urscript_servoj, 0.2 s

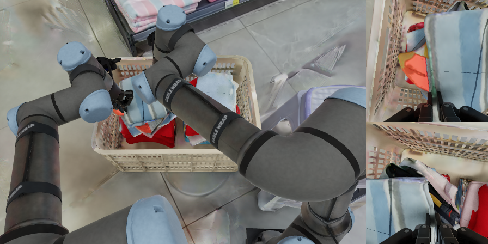R joints -46 -115 -85 -65 99 30, 548 146 360, -5 17 -98, 24 -95 -18, 10. L joints -64 -85 -119 -68 80 12, 448 270 360, 4 -17 -99, 23 -96 17, 10. Camera 56 42 1164, 40 2 -92, 3 -100 -1
servoj([-0.8081, -2.0091, -1.4864, -1.1335, 1.7246, 0.5154]) # right
rq_move(225) # right
servoj([-1.1131, -1.4867, -2.0802, -1.1865, 1.4026, 0.2123]) # left
rq_move(225) # left

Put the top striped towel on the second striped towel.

servoj([-0.8138, -1.9868, -1.4492, -1.1874, 1.7203, 0.5107]) # right
rq_move(255) # right
servoj([-1.1086, -1.4595, -2.0391, -1.2582, 1.4054, 0.2184]) # left
rq_move(255) # left
